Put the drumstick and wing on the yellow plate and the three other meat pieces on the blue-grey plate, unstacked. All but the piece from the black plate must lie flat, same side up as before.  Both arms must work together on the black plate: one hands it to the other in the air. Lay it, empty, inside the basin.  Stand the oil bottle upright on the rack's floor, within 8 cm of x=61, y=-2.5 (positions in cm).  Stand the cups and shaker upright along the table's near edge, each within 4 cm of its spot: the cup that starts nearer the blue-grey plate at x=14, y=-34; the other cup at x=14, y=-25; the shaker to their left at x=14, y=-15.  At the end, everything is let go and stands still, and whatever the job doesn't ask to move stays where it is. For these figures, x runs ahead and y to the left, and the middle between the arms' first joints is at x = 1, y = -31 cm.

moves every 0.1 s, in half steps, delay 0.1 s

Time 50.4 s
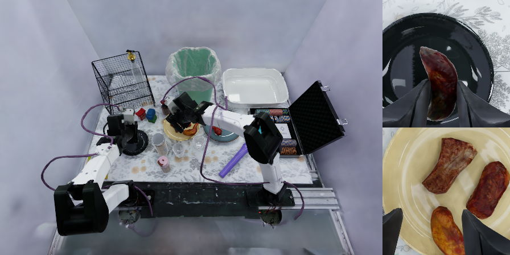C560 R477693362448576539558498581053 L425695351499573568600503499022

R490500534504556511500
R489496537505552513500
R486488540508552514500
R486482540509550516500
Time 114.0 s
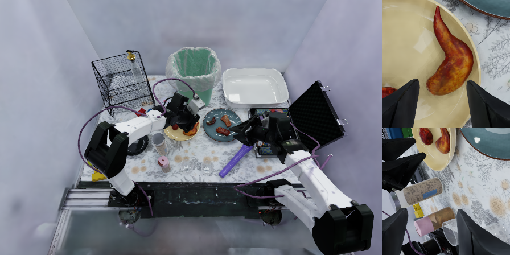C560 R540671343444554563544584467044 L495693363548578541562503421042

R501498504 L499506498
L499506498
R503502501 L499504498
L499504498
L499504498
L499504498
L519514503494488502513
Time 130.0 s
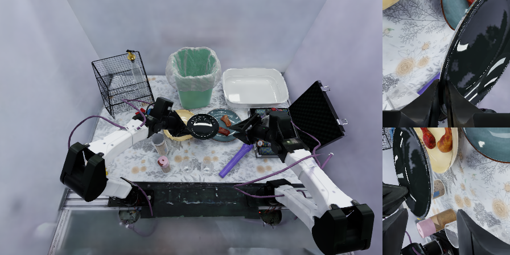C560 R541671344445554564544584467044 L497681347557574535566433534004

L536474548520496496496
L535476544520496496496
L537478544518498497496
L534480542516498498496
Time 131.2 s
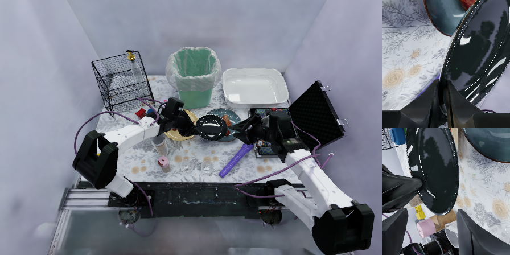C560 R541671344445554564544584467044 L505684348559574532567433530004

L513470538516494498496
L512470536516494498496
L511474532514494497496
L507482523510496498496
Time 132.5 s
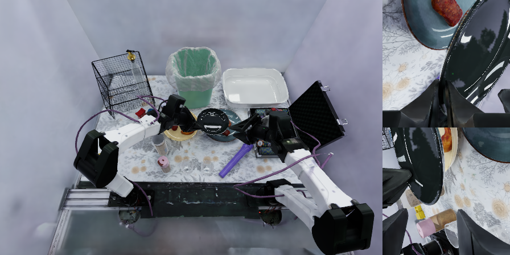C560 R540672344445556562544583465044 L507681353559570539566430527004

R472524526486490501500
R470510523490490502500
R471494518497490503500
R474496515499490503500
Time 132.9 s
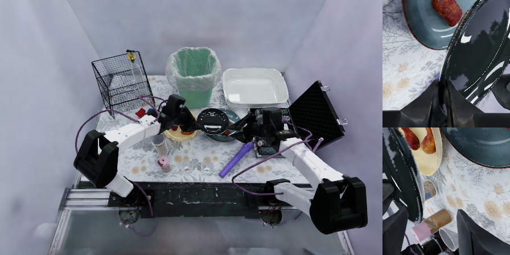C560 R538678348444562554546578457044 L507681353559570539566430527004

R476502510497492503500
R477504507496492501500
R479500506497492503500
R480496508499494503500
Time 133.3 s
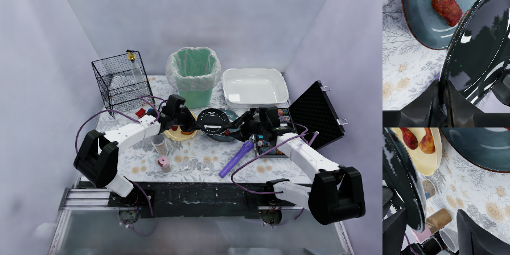C560 R536680350443564551547576456044 L507681353559570539566430527004

R479498506499494503500
R480496504499494503500
R484496504
R488494503501496502460
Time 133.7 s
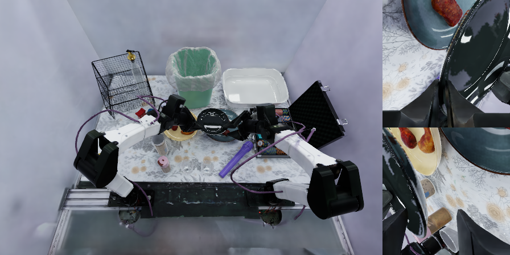C560 R535681350442565549548576455044 L507681353559570539566430527004

R490492502501496504460
R489492500501496504468
R494498500499500503495
R494498500
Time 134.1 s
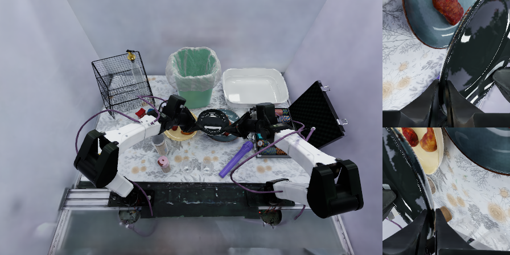C560 R534680350441564549548576457005 L507681353559571539566430528004

R494498500
R496496500
R496496501
R496496501
R496496501 L501496502
R496496501
R496496501
R496496501 L503496501
R496496501
R498496501 L502496499
R498496501 L503496501
R498496501 L503496501
R498496501
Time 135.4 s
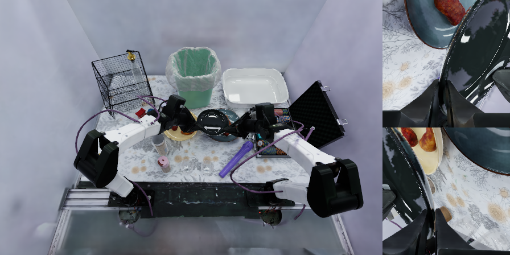C560 R534681350441565549548576457005 L507681353559571539566430528004

R498496501
R498496501 L503496501501500497538
R498496501 L503496501501500497538
R500496500 L499500498500502500532
R504500500505496496497 L491510495
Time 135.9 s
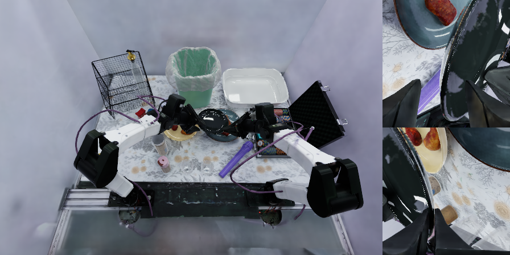C560 R533680351440564549544577454004 L508679354562568539564427527041

R506504498506494493497 L490512496498500507500
R506504498506496493497 L490512496498500507500
R506504498506496493497 L490512496498500507500
R523502521503498492497 L475494486498498507500
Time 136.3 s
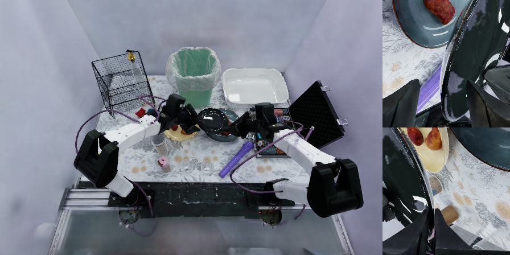C560 R533680351440564549545577455004 L508680353561569539564428527041

R543500543503502492497 L463476476
R557498561501504491497 L448458467
R566504568499506492497 L438446464
R564506563497506493497 L431458463
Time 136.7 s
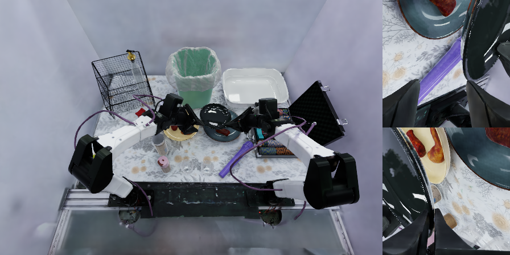C560 R540678360444564552547577457004 L504672350561568540564427526041

R559506556495504493497 L431472456496500506500
R556506555493502494497 L433482451491502506500
R556506555493502494497 L434486449491504506500
R555508558494502496497 L451500459490504506500
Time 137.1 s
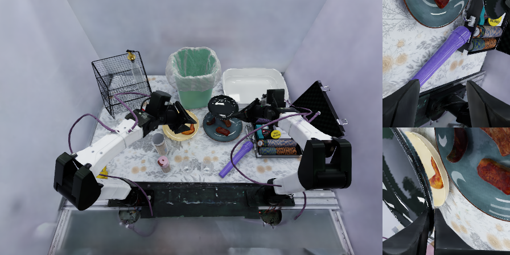C560 R549677372448565555548576456004 L494664346561567543563427525041

R554510556494504496497 L470514469490504506500
R553510557492504497497 L487526479489504504500
R551510557492504497497 L493528488491502504500
R551510559492504497497 L494524491493502503500
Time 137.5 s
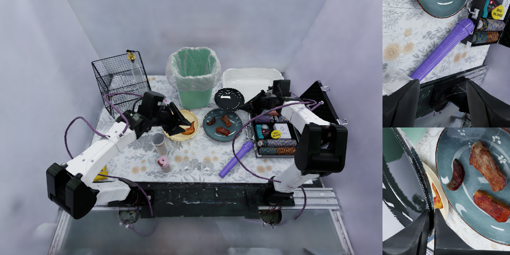C560 R557677383451566557548575455004 L491662343560568541564428525041

R550512560492504497497 L493524492493502503500
R550512560492504497497 L493522494494502502500
R548514561491504495497 L494520496
R546514561491506495497 L497514497
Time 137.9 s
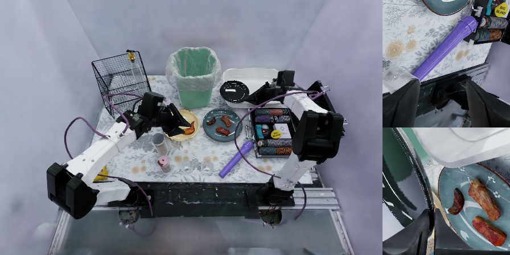C560 R565677396454567559549574454004 L491665342560569539565429527041

R546516561490506496497 L500506500
R549518563490508496497
R553520563490510496497
R555522562489510494497
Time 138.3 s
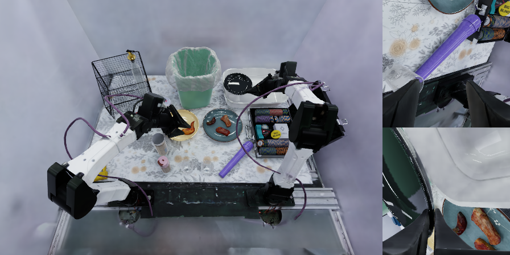C560 R571677409456567560550574454004 L491665341560570539565429527041

R555524562489512494497
R555524562489510494497
R554526560487512494497
R550546549483510494497
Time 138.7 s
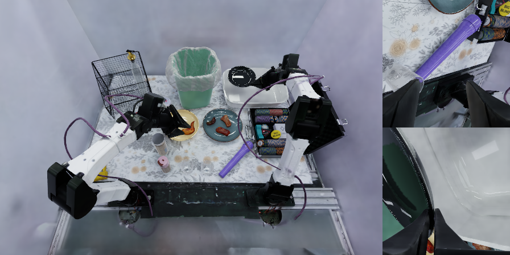C560 R578677422460567563550573454004 L491665341560570539565429527041

R543566539477510496497
R530594512471508498497
R519612494468506502497
R513620480467506503497
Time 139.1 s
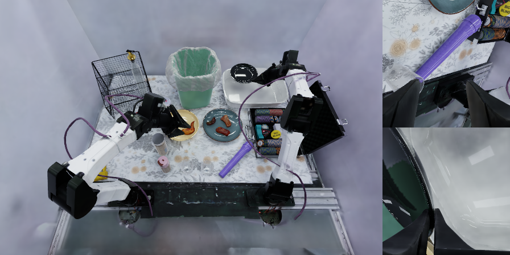C560 R582686429462571560549570449004 L491665341560570538565429527041

R512614480468504502497
R513596484475504501497
R512578487478504500497
R511554485483504500497
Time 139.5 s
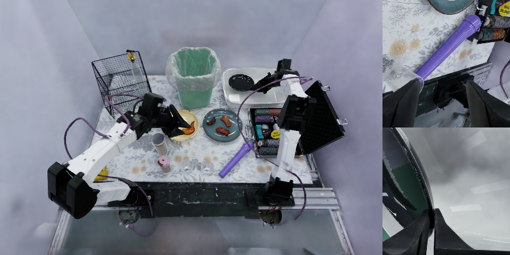C560 R582701428460576552548565441004 L491665342560570539565429527041

R510534487487504499497
R511520489491504499497
R511516489491504499497
R511516489491504499527
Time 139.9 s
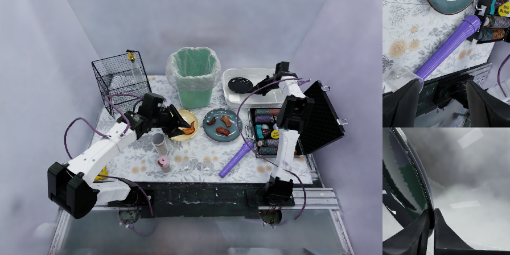C560 R582703427460577550548564440004 L491665342560570539565429527041

R511516489491504499527
R511516489491504499524
R510520487491504499500
R509520486489504500500
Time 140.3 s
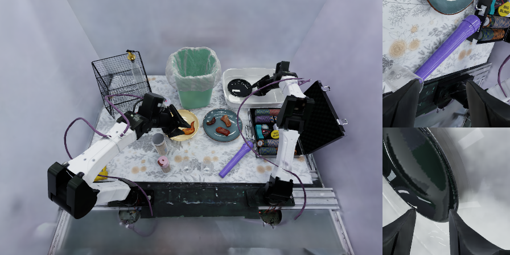C560 R582702428461576551548564441029 L491665342560570539565429527041

R507520486489504500500
R506520487491504499500
R508500482493504498500
R513478478
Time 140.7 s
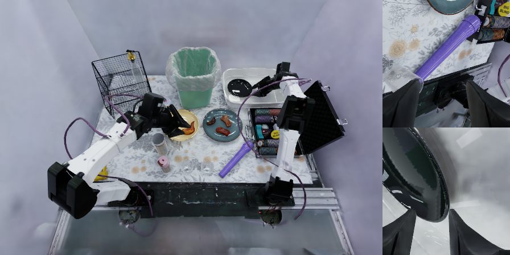C560 R583704427462578549547563438029 L491665342560570539565429527041

R517448472502506499500
R520414468507506497500
R516392476514506497500
R515358490526504494506
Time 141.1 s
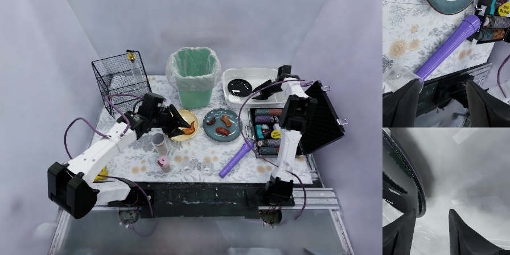C560 R586704422463580546545559433029 L491665342560570539565429527041

R510352494527502493506
R506368489524502495505
R505400491520502496500
R502418488516502496515
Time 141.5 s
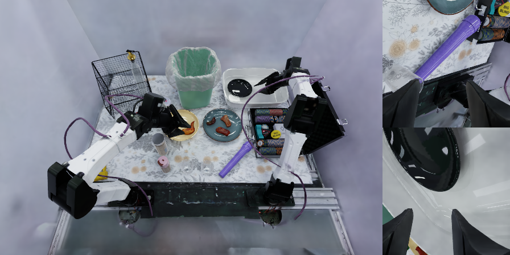C560 R588687422465576555546565439035 L491665342560570539565429527041

R501430487512500497515
R501428491514500497511
R501426491514500497500
R501422491516500496500
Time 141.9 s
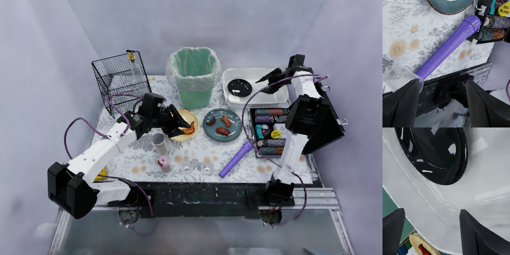C560 R589684421466575556546565440049 L491665342560570539565429527041

R499422492516500496500
R499426492516500496500
R499430492514500497500
R500434489514500497500
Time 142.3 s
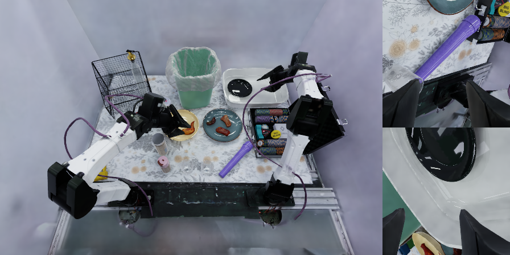C560 R589680420467574559546567442049 L491665342560570539565429527041

R498440490512500497500
R498444490512500497500
R496448491510500498500
R496454491510500498500
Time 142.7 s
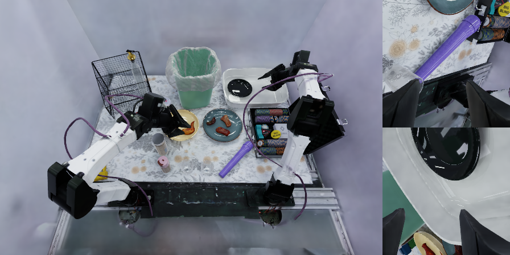C560 R590677420467573560546568443049 L491665342560570539565429527041

R494456491510500498500
R497456493508500499500
R497456497510500498500
R499462503510500498500
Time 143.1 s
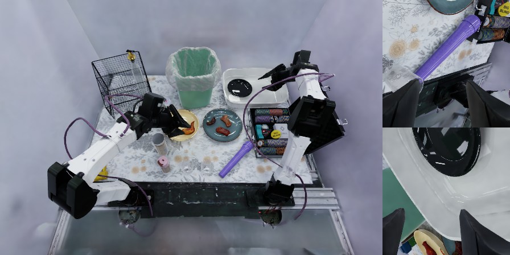C560 R589675419468573561547568443049 L491665342560570539565429527041

R499478503506500500500
R500496504
R500510504
R499512503
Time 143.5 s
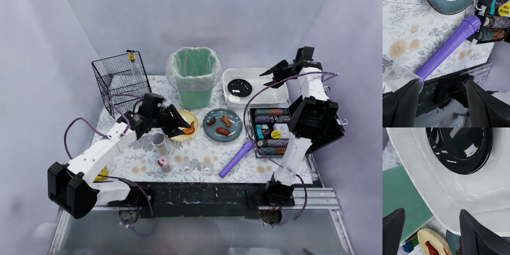C560 R589670419468571563547570446049 L491665342560570539565429527041

R499512503
R499514503
R500514500
R500514500
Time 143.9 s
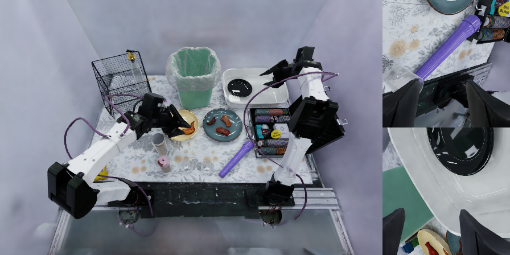C560 R590670419468570564547570446049 L491665342560570539565429527041

R500514500
R498512501
R500510500
R500510500
R500510500
R500510500
R500510500
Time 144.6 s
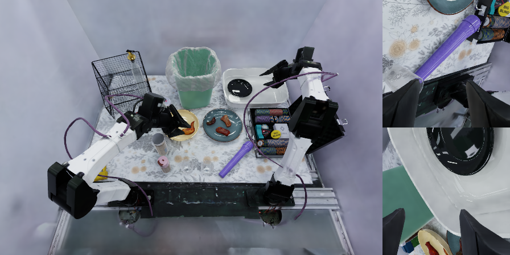C560 R589671419468570563547570446049 L491665342560570539565429527041

R500506500
hold
hold
hold
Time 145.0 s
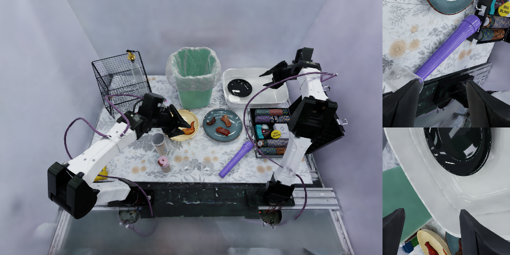C560 R589672419468571563547570446049 L491665342560570539565429527041

hold
hold
hold
hold
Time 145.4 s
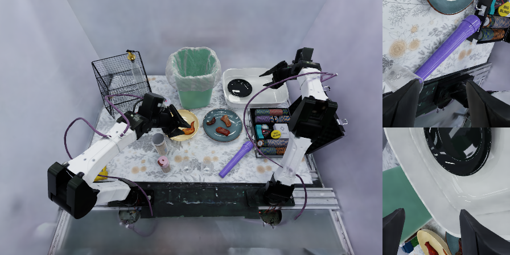C560 R589672419468571563547570446049 L491665342560570539565429527041

done
